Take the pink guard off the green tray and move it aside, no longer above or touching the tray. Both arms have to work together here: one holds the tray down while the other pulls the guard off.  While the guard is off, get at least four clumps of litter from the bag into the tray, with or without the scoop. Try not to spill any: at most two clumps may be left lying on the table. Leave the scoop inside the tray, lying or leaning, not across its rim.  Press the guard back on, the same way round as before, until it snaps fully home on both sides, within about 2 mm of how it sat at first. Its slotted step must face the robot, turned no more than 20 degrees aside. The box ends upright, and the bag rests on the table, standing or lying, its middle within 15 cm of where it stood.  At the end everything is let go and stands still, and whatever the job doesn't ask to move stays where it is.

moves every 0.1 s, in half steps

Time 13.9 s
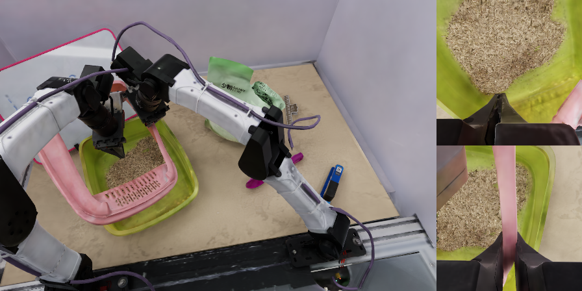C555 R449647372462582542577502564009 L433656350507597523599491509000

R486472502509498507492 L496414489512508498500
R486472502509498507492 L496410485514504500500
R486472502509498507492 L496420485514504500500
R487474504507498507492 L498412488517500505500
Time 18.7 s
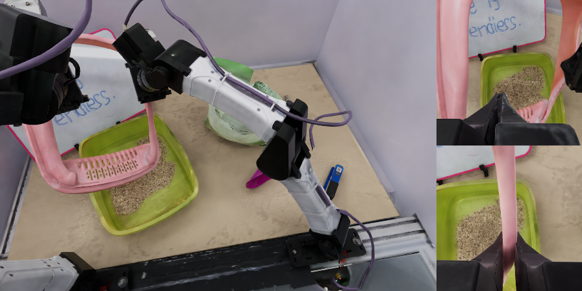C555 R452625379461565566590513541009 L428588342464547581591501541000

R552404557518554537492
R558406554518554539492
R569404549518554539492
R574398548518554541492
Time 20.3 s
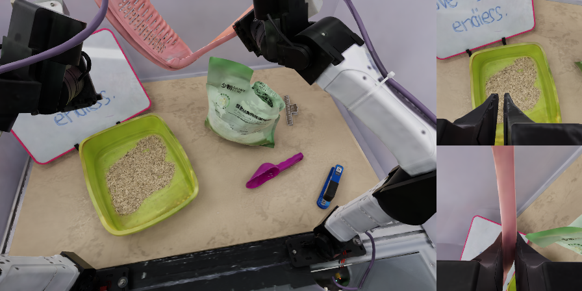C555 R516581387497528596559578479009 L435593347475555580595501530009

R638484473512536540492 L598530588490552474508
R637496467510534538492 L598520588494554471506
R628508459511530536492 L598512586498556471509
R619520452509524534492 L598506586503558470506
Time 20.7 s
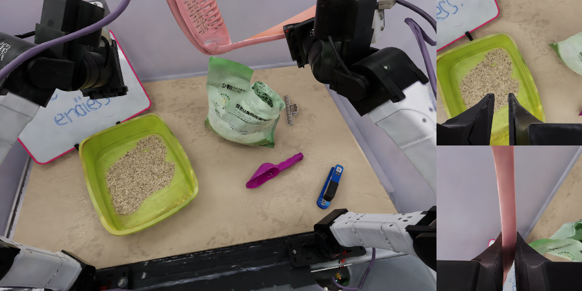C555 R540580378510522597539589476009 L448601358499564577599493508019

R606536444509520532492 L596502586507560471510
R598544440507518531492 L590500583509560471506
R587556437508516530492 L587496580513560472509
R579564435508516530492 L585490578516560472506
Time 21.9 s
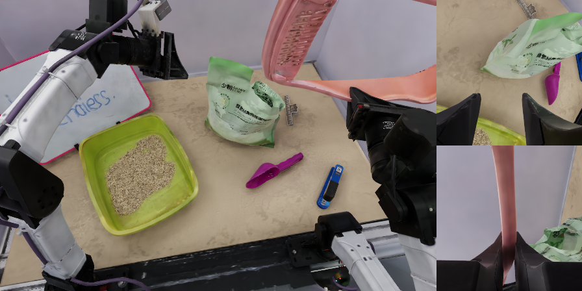C555 R570596350525512596503599487009 L477613385569549553571467438049

R497514520490500496492 L541480537535560471500
R499514520490500496492 L536480532537560471500
R497512518492500497492 L529484525537558471500
R498510516494500497492 L523486520539558472500
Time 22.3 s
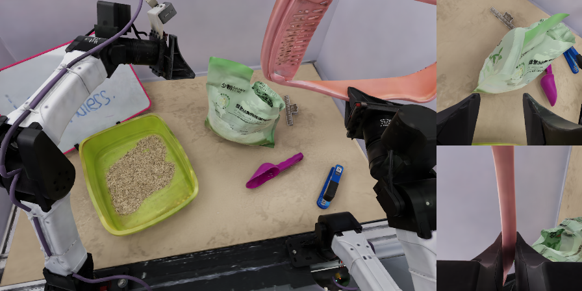C555 R570598352525515596503599484009 L482616390585536538550467420050

R497502508 L518486515539558472500
L515488510541558472500
R498494498 L507492505541558472500
R502494498 L502496500541556472500
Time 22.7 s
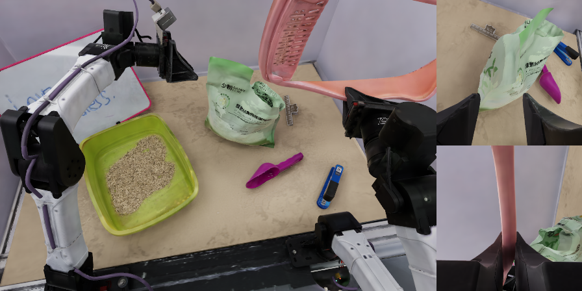C555 R570599353524516596504598483009 L484619392594524523529473408050

R502496498 L497490495532544479500
R502494498 L493482493525530484500
R502496498 L493474491518518489500
R504496499 L491472493515512492500
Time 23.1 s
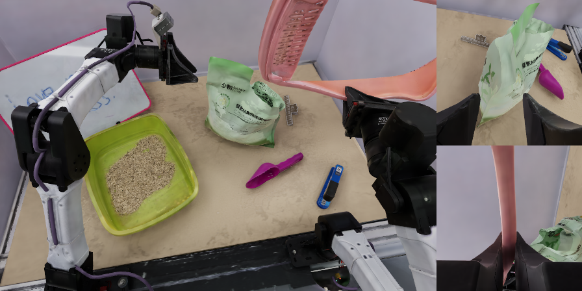C555 R570598353524515596504598483009 L485620392598515510513481403050

R504498499 L489478494511508494500
L489480494509508495500
L488482496507506495500
L490486498505504497500
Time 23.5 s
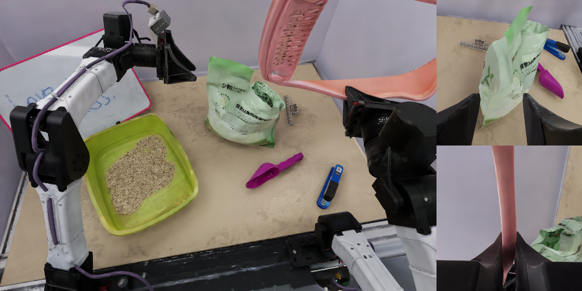C555 R570598353524515596504599483009 L485619392599513508510484402050

L494492499
L500496498
hold
hold
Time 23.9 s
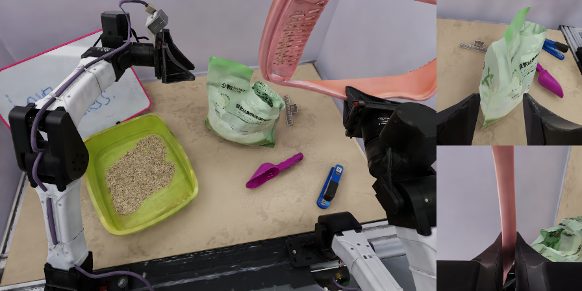C555 R570598352524515596504599484009 L484618392599512507509485402050

hold
L532500501
L557502501500496500500
L556504503
L566510502498496502500
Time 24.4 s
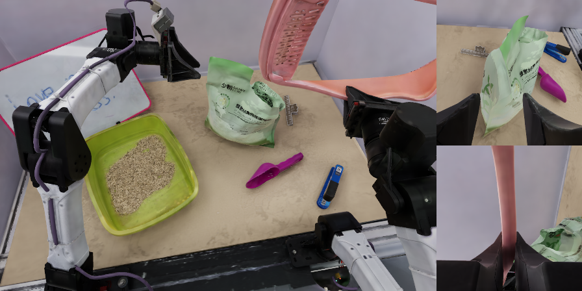C555 R570598352524515596504599484009 L489616391599511506507488401050

L562518504493494503500
L553524510491492503500
L543524513491492503500
L538526516491492503490
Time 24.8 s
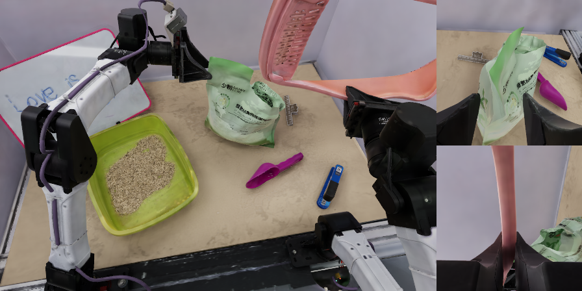C555 R570598352524515596504599484009 L496616391599511506507489401049

L534528517490492502490
L534526515491492503493
L534526513491492503500
L533526511491494503500
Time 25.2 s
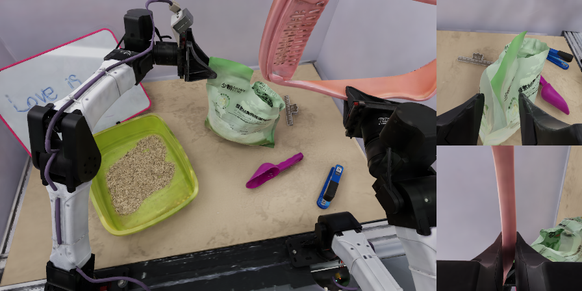C555 R570598352524515596504599484009 L499616391599511507508489401040

L528524513491494503500
L526524512491494503500
L524526512491494503500
L523526510490494502500
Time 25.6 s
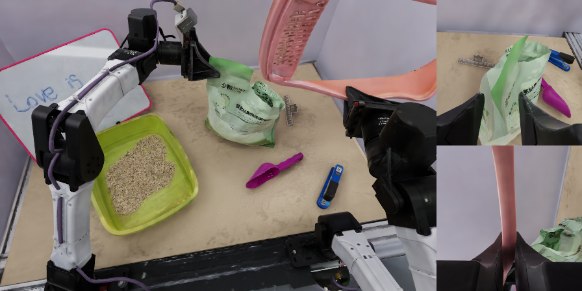C555 R570598352524515596504599484009 L501616392599511507508489401040

L519526509490494502500
L515526508491494503460
L515524510491494503460
L513524510491494503474
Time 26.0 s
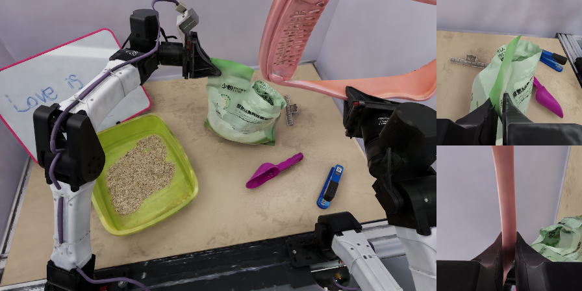C555 R570598352524515596504599484009 L502616390599511504506484401006

L511524520500490502495
L511522520502490502495
L511522520504490503495
L509522518504492503495
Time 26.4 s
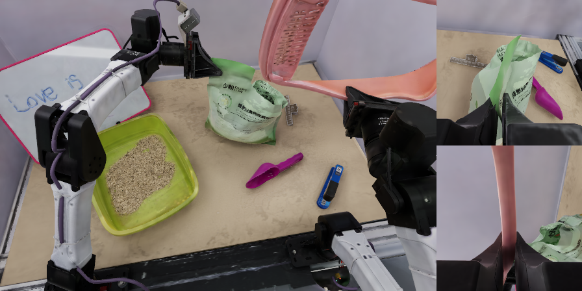C555 R570598352524515596504599484009 L502617391599511505507483402006

L505520517504492503495
L502520514504494503495
L500518512504494503495
L498518512504496503495
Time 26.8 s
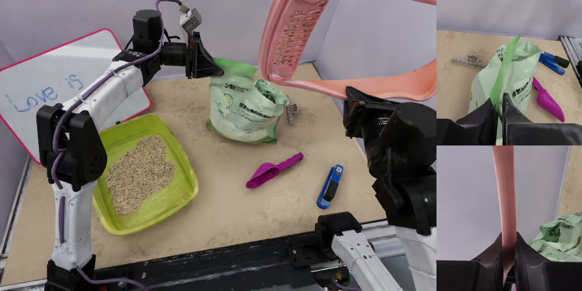C555 R570598352524515596504599484009 L503617391599511506508483402006

L498518512
L496518512
L496518512
L496504512
L496488512
L497480508504492503495
L493470503504488503495
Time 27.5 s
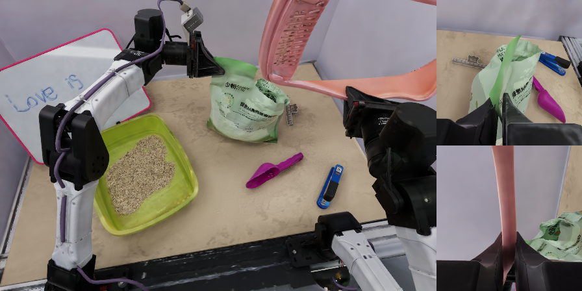C555 R570598352524515596504599484009 L504617392599511507508483402006

L488468496504478503495
L487466490504468503495
L484466485504460503495
L482464487504456501495
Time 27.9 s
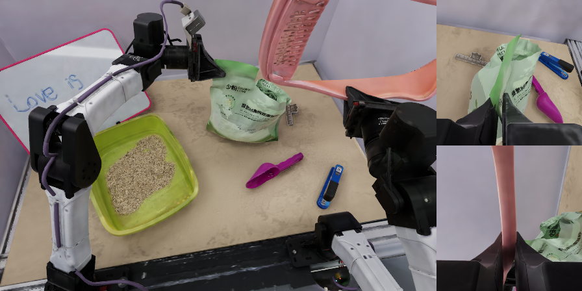C555 R570598352524515596504599484009 L505617389598513516518482403006

L479462493506454501495
L476462496508454499495
L474462500508452499495
L471464502510450500495
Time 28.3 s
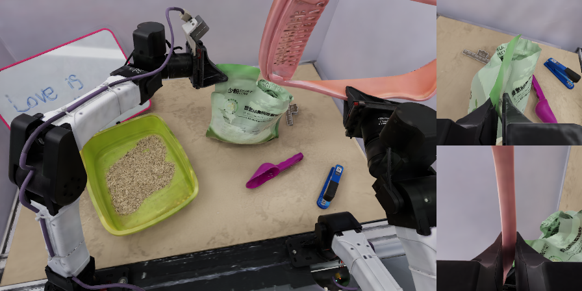C555 R570598352524515596504599484009 L506616385594515531533481408006

L469464503510448502495
L467464507510448502495
L464464509510446502495
L462466510512446502495
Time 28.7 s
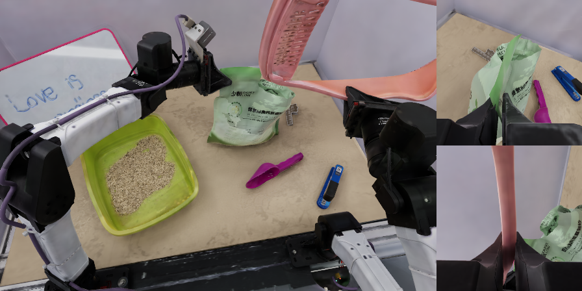C555 R570598352524515596504599484009 L508616381587516546548481414006

L460468510512446502495
L456468511510446502495
L453476513510448502495
L451482515510450502495
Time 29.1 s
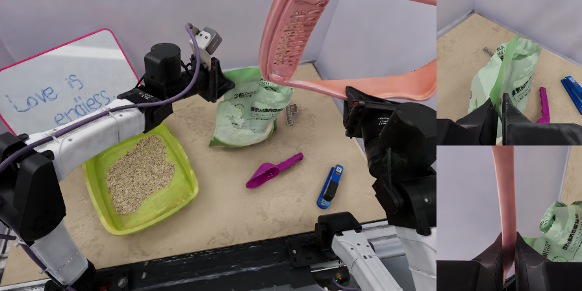C555 R570598352524515596504599484009 L510616379578516560562483423006

L449490514510456502495
L449496516508462501495
L451494519506470503495
L453498517505478505495
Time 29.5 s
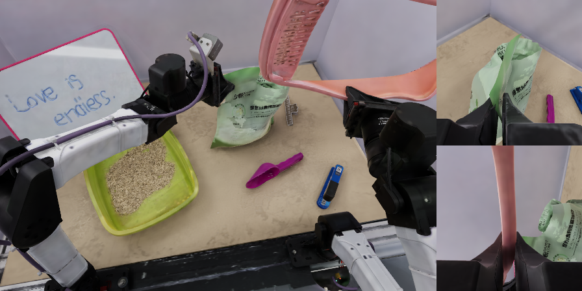C555 R570598352524515596504599484009 L509617379571513569570483431006

L455502515503482505495
L455506513503486507495
L458510510503488507495
L460516508503490507495
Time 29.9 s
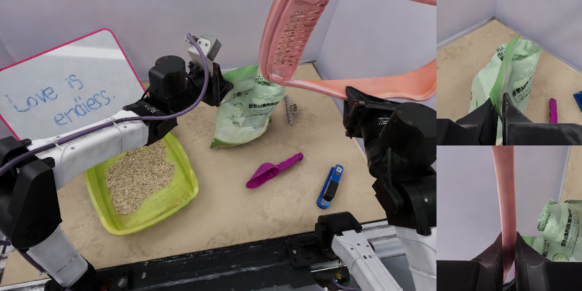C555 R570598352524515596504599484009 L508617380569511571572483433006

L460522508501490508495
L460522508498492510495
L463522506498492510495
L463522506496492512495
